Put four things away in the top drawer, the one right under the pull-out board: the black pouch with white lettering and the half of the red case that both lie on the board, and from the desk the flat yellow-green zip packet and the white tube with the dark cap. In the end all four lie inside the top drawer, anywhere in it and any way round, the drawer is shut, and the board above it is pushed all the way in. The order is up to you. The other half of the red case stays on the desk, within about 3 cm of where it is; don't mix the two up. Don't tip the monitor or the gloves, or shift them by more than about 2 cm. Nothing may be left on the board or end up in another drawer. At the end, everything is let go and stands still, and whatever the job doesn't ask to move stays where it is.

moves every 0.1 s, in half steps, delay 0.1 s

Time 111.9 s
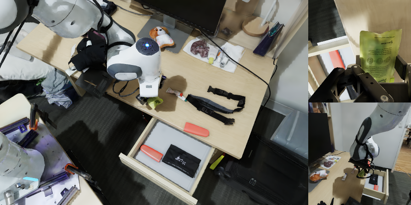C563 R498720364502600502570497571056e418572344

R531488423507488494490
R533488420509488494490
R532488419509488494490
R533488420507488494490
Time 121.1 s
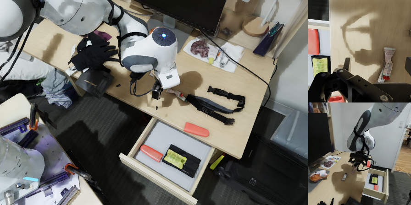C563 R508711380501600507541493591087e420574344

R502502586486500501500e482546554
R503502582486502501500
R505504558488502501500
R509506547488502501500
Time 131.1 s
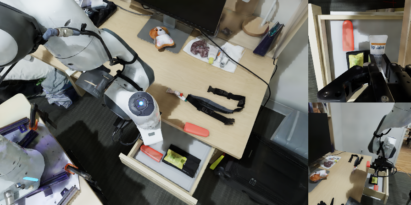C563 R498724330508598516550482585014e431568327

R514588489
R521592501
R525602509
R527606510
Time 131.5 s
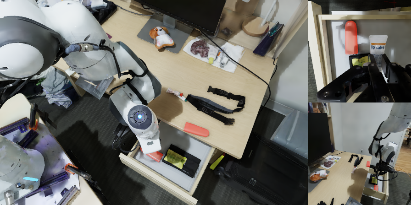C563 R498737330508598518550481584014e439577328

R529602508
R529604508499500494490
R530604507
R530598505
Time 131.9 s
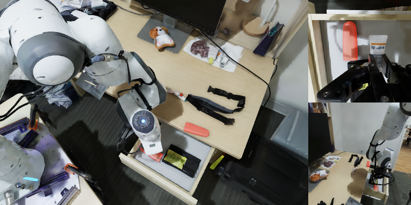C563 R500749331508598518550481584014e445587330

R530600505
R529602508
R527598508
R527602510501500494490
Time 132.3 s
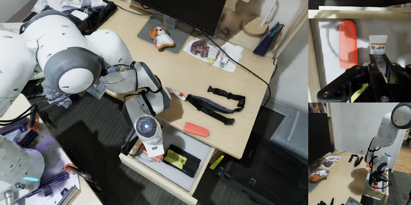C563 R502764333508598518550480584014e451601333

R527604510
R527600508e518604508
R524584507
R522568507
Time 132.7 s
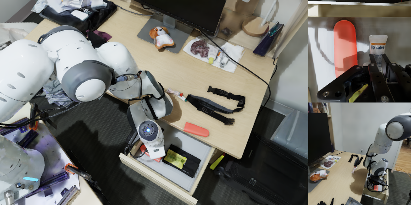C563 R504775334509598518550480584014e453612334

R520544506
R516528507
R514514505501502496517
R511508502501502498517
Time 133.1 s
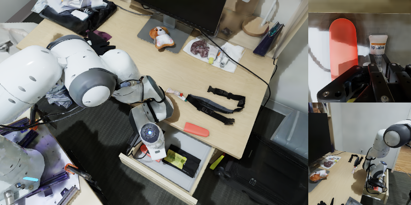C563 R505781335509598518549480585014e453618335

R508504500500502498516
R506504501500502498508
R504504499
R504504499
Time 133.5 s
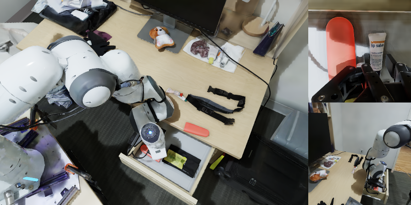C563 R506781335510598518549479584031e453619335

R503504497
R501504498
hold
hold
hold
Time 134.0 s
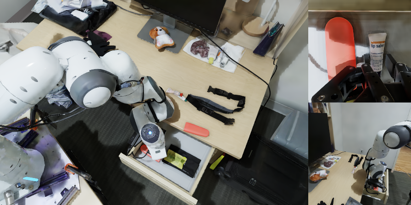C563 R506781335510598518550479584031e454619335

R500458484
R497418468
R494378456500498500469
R486348450502498501469
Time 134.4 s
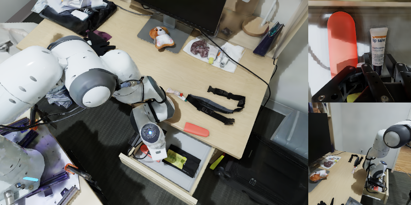C563 R508777332512598516551480584027e453614334

R478332448505496503473
R466328450505496505482
R458332450508496506492
R450334454508496508500
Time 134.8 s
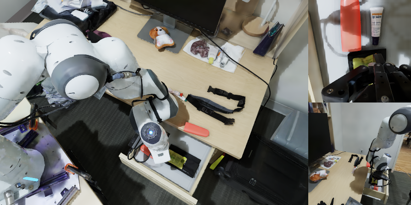C563 R511756323514598515550480584000e451598330

R450378471508498508500
R450420489508498508500
R453458503506498509500
R458482506506498509500
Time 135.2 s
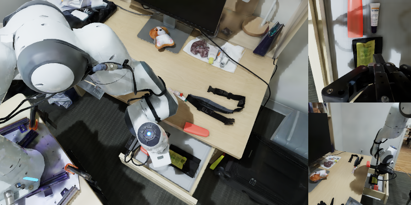C563 R509742319514598516550479584000e446584326

R464490506504498509500
R469492507504498507500
R477488505503498505500
R487486505
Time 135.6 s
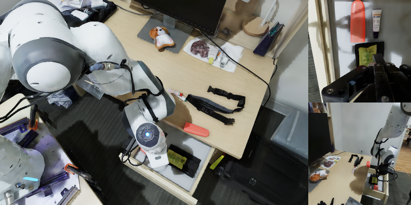C563 R505742319511598517550480584000e445582326

R493488504
R499492502
hold
hold
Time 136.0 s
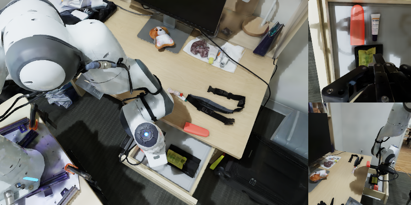C563 R504740320511598518549479584000e445581325

R501506498
R501506498
R503506497
R503506497
R503506497
R503506497
R504506499
R505508486502500500500e509508496
R514516456506500501500e523514476
R525526412514500499500e541524447
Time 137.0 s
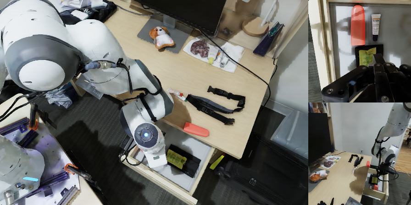C563 R504741317509598519550479584000e447582322

R536534364523500495500e560532412
R545536325530502489500e569540381
R549534306534502480500e569546363
R547528313531502472500e558546361
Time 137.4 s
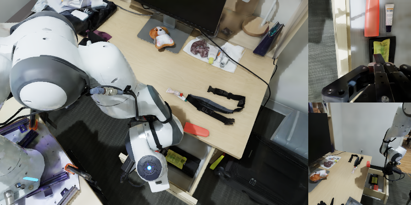C563 R506745295511595530550469581000e452585312

R539520343524500470500e544542379
R533516396517500476500e527532414
R528512454509498484500e514522456
R525508494504498489500
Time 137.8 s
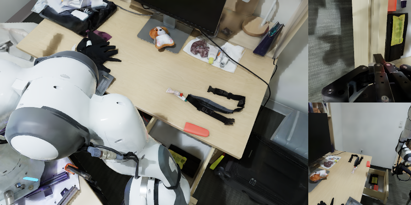C563 R509747272521589540548455575000e457589297

R524506513500496492500
R520506516499498494500
R517506510499498494500
R515506505499500494500
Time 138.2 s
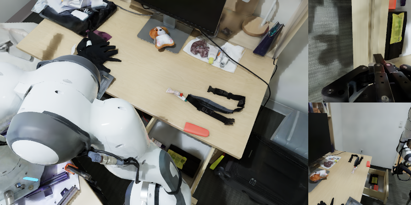C563 R510747274522589541546454576000e458590296

R512506499
R507504496
R505504495
R503502495
